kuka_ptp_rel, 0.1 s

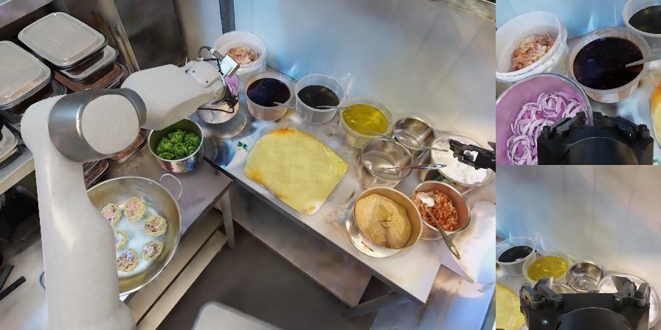R joints -85 -34 52 95 121 -25 1, 660 -319 323, 80 23 -55, 27 -96 -1, 88. L joints 114 71 -42 -70 -133 20 6, 755 299 134, 61 -1 -79, -33 -91 -25, 9. Camera 115 7 881, 48 18 -86, 36 -93 0

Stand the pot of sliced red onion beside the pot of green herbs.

L: PTP_REL {A1 0.56, A2 -0.01, A3 -0.02, A4 -0.05, A5 -0.03, A6 -0.45, A7 -0.27}
L: GRIP(0.0)
